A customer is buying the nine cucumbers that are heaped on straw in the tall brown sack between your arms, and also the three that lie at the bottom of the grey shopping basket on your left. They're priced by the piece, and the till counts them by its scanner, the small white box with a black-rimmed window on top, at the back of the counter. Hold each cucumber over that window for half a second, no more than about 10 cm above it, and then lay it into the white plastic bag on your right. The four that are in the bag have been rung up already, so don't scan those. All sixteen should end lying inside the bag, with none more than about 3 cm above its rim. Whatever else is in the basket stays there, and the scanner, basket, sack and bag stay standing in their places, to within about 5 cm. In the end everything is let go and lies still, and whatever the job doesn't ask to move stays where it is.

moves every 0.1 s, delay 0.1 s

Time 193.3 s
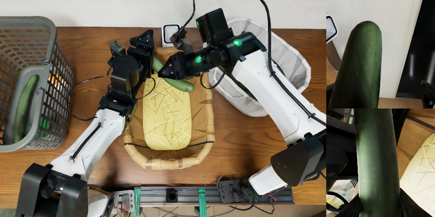C571 R499632324421561501557572539030 L492625349532512594502401512077

R508494519510502495490 L474505443499503518500
R513496537519502488490 L456503443497507528500
R517501553526502482490 L441507453493510537500
R522505566532501477490 L431512463491514546493
R527503571536501475490 L435507468492520550493
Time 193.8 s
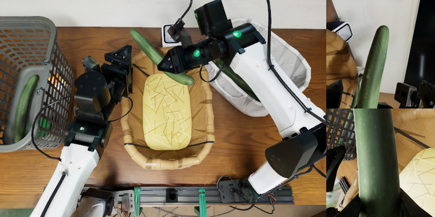C571 R500631332426566509560561552030 L474620329530526592513404523075

R529499572539501473490 L437496470495526552494
R531498571540501472490 L439493470495530553500
R531497572540501472490 L436496471494533554495
R532496573540501471490 L427503472490533556500
R534496573539502471490 L416507474487534557495
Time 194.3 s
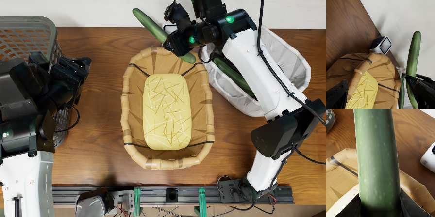C571 R505633356445574538568513573030 L447615318525553581552422535066

R536495573539503471490 L406507475486535559500
R537501574536503471490 L397510478484537561495
R538509573533504471490 L389514480481538563500
R534526565524504474490 L383519484478538564495
R532537557516505478490 L379524486475537565500
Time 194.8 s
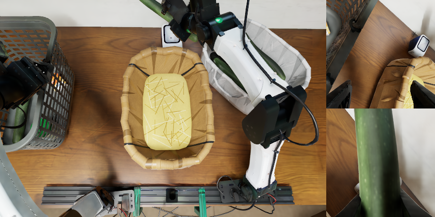C571 R511638384463560571558456568030 L418612314510571570585457531057

R526543545507506484490 L388528487474535560500
R521540538503506489490 L401530486473533553500
R517527532502506493490 L428529485475529541500
R516516529503506496490 L457528486478524529500
R515503524504506498490 L482523487483520518500
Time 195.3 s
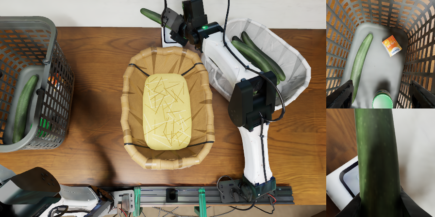C571 R514660394471566569550449570030 L387614313484580558598505519055

R516498519504507498490 L491520488486517512500
R515492516504507499490 L494521490487515509500
R515488514504507499490 L495520491488514507500
R515487513504507499490 L496520491488513506500
R515487512504507499490 L496520491488513506500
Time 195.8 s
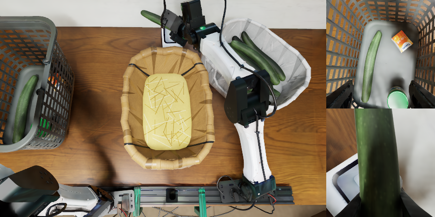C571 R514664397471567569549448570030 L384615312480581555598515513055

R515488512504507499490 L497519493489512505500
R516489512504507499490 L498513495492511505500
R514490510503506499490 L500508497495511505500
R510494506502505500490 L500504498497509505500
R504497503 L501503499497508504500
